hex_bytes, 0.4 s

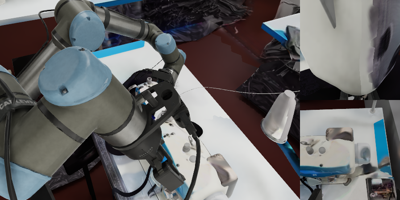R 39 497 329, 45 87 19, 39 0 -92, 88. L -2 884 797, -41 31 -86, -90 0 43, 28. Camera 921, 0 70 71, 100 0 0

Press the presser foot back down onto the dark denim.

8008008008008008000008068038037FB80980FCDC
